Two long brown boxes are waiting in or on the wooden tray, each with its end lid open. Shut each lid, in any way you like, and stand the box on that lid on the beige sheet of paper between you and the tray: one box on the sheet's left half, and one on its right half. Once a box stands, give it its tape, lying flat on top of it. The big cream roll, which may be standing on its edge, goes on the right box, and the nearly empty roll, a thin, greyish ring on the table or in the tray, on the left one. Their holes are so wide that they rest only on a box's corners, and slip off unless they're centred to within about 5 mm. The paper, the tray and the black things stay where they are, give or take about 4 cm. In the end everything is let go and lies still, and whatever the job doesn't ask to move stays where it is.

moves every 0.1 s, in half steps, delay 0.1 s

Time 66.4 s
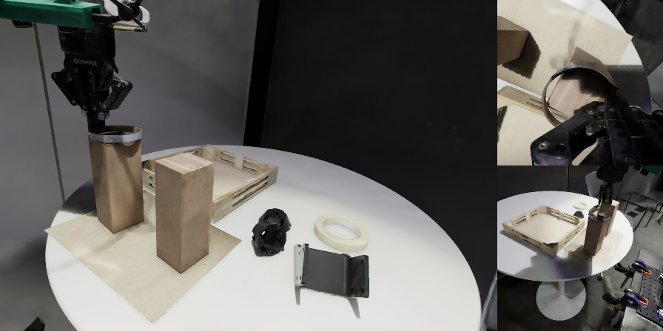C521 R435530360499600499401499515003e382433256

R497496497
R497496497
hold
hold
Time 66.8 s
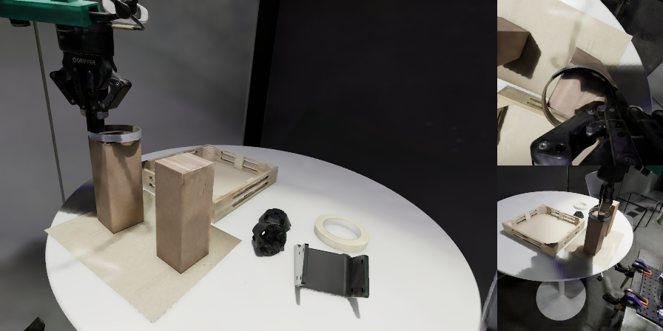C521 R434529360500600500401500515003e382433256

hold
hold
hold
R497500497
R495500497
R495500497
R495498497
R495498497
R497498497
R497498497
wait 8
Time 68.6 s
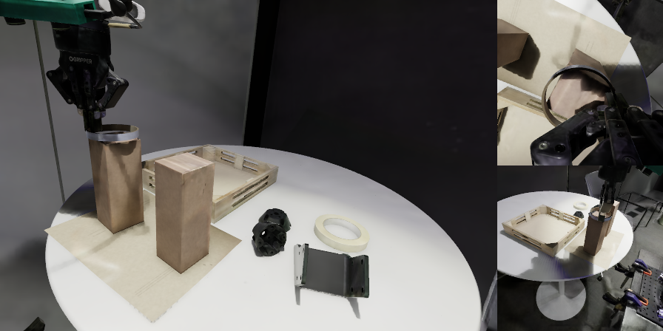C521 R434529359500600499401500515003e381433255

hold
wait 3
R500500500500500500521
R500500500500500500521
R500500500500500500518
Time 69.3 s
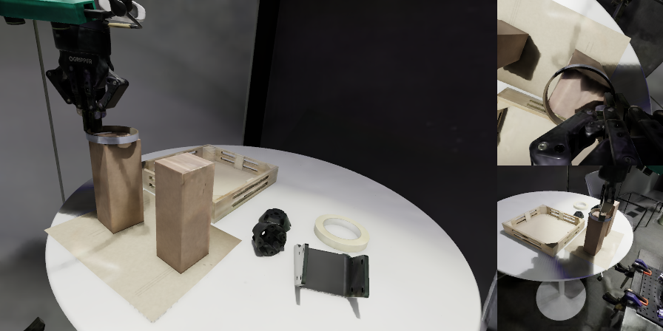C521 R434529359500600499401500515010e381433255

R500500500500500500509
hold
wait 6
R500480500
R501462502
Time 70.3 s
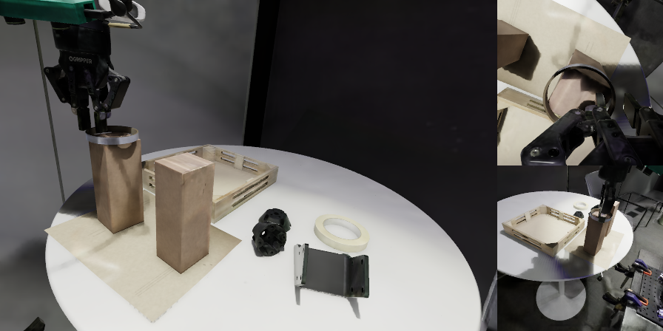C521 R434529359500600499401500515024e381433254

R500422503
R501390504
R531400508
R562422510503500497500
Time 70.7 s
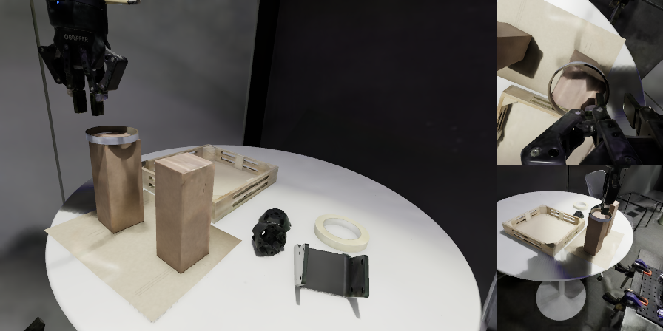C521 R433519358499600500401499516024e380434252

R573456511503500497500
R587484512504500499500
R597500514
R608506518504498499500
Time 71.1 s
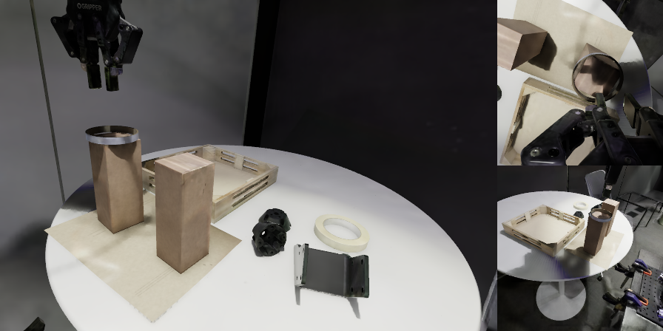C521 R440511358500600503402500518024e381434251

R595508521504496499500
R597508524506496498506
R602508526506496498506
R612506525507496496500
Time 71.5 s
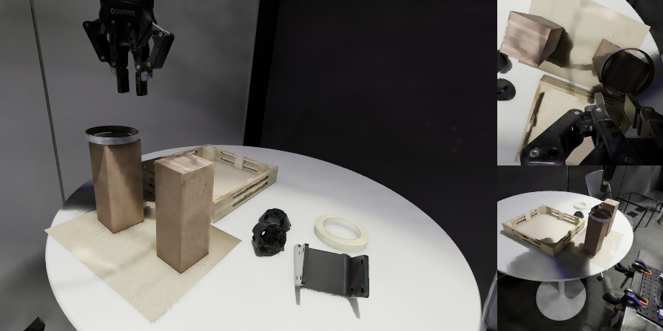C521 R453511358499600505402498520028e386433256

R596506523505496496500
R600512522506496495500
R605516523506496495500
R612518523507496496500
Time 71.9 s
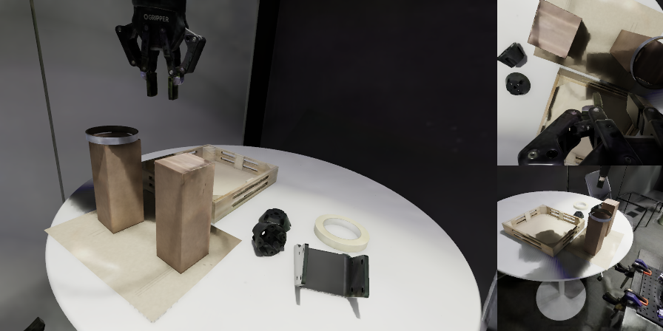C521 R465512359500600508402498521030e390432260

R594516520505496496500
R595522521506496498500
R597526524507496496500
R607532524507498496500
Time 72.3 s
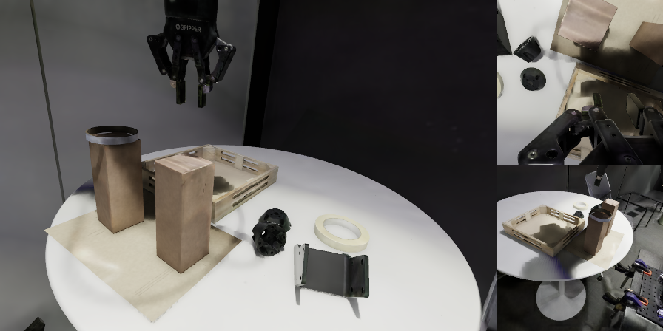C521 R477514359501599511402499522030e396432264

R588528522506498498500
R589534524507498499506
R590538525509496498506
R600544525511496498500
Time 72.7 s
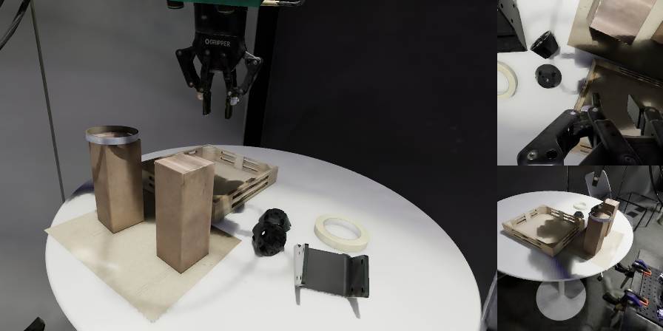C521 R488517360502599513403499523034e401433268

R582536522509496498500
R584544520509498498500
R586550523509498498500
R595556521509498498500
